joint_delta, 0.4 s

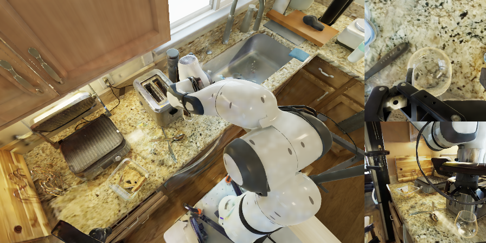R joints -3 8 -12 -123 -3 125 -38, 508 -153 130, -12 -5 -99, -41 91 0, 88. Camera 159 199 938, 36 -29 -89, -62 -79 0

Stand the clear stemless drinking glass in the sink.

R492532501520515517477500
